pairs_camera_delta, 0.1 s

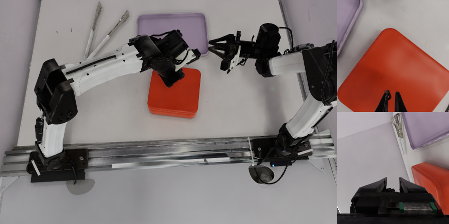R 156 -236 864, -97 -16 19, 5 61 79, 22. L 30 -123 853, 35 14 93, 49 82 -31, 4. Camera 890, 0 -34 -94

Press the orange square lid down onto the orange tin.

R: position x=+8 y=-52 z=-9 rotation rx=-11.0 ry=+1.4 rz=+10.2 grip=-1 | L: position x=-7 y=+28 z=+38 rotation rx=-3.5 ry=-7.9 rz=-0.5 grip=-2
